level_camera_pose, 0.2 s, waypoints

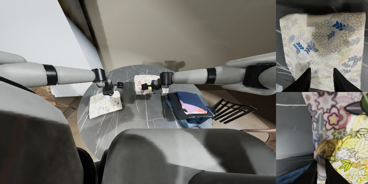R 130 445 439, -3 92 38, -7 -38 92, 9. L -215 443 413, -6 96 26, 23 26 -94, 29. Base. Camera 620, 0 72 69, 100 0 0
R532611360497592538493462592009 L446611353494596526523526406029 B500500500

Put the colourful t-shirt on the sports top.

R543610354497592540493460591000 L446611353494596526523526406030
